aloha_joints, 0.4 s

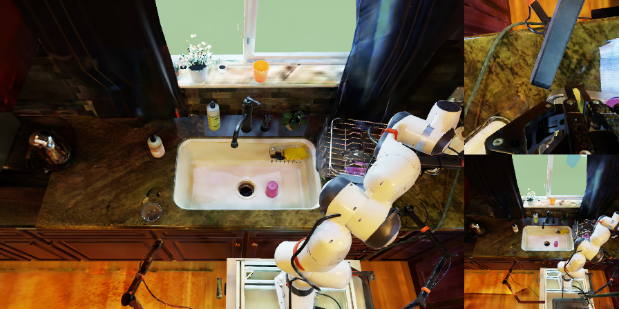R joints -17 4 -29 -105 -13 107 -38, 364 -446 312, -19 -16 -97, 7 98 -18, 8. Camera -236 257 1456, 50 2 -87, 4 -100 -1
[-0.292, 0.066, -0.507, -1.830, -0.220, 1.861, -0.664, 0.09]

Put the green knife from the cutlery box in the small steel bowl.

[-0.289, 0.005, -0.504, -1.844, -0.239, 1.812, -0.669, 0.00]
